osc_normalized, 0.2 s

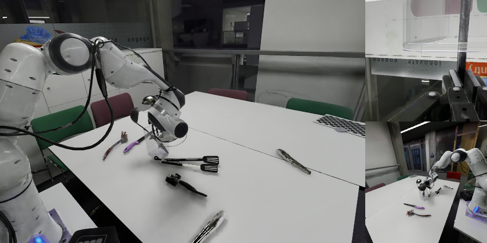R 659 172 207, 33 93 -17, -94 34 1, 10. Camera 33 -653 643, 65 63 -42, 68 -73 -5

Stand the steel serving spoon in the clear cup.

[0.003, -0.002, 0.002, 0.001, 0.005, -0.001, 1.00]
